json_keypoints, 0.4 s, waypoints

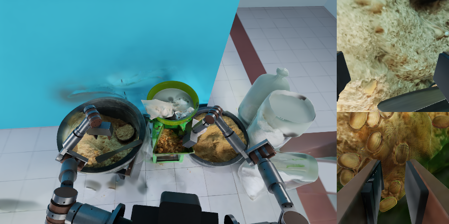R 481 -23 637, 0 43 -90, 99 -11 -5, 18. L 461 452 622, 0 1 -100, 2 -100 -1, 72. Camera -90 40 1741, 57 3 -82, 9 -100 3
{"right": {"points": [481.1, -74.5, 745.5, 461.8, -21.1, 638.0, 500.0, -25.2, 636.0]}, "left": {"points": [461.2, 451.4, 742.2, 461.7, 406.1, 622.0, 460.2, 498.1, 622.5]}}

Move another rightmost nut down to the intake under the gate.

{"right": {"points": [482.2, -75.3, 722.3, 464.0, -22.2, 614.7, 500.3, -26.1, 612.8]}, "left": {"points": [461.2, 451.4, 742.2, 461.7, 406.0, 621.9, 460.2, 498.0, 622.4]}}
